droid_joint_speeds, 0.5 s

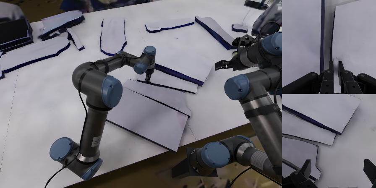R joints -72 -55 -112 -76 83 15, 378 -437 414, 47 2 -88, 2 -100 -2, 88. L joints -116 -130 -78 -62 91 257, 587 -55 43, 1 0 -100, 97 -25 1, 9. Camera -164 -29 985, 55 3 -84, 4 -100 -1

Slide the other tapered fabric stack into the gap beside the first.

[0.00, 0.00, 0.00, 0.00, 0.00, 0.00, 0.00, 0.00, 0.00, 0.00, 0.00, 0.00, 0.00, 0.97]
